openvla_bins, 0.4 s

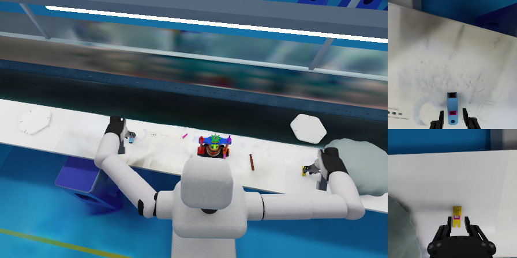R 690 262 1251, 2 47 88, -97 -19 13, 27. L -434 54 1408, 1 31 95, -100 7 -1, 42. Camera 1297, -2 -47 -88

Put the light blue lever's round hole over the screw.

128 128 128 128 128 128 94 128 133 142 128 128 128 151
